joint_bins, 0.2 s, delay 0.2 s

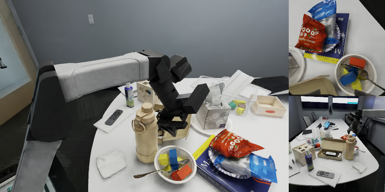R joints -12 121 119 -65 24 69, 465 -133 208, 26 -46 -85, -97 -12 -23, 69. Camera 123 -333 569, 59 62 -52, 70 -71 -4

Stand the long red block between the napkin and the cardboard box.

125 141 130 127 128 128 235
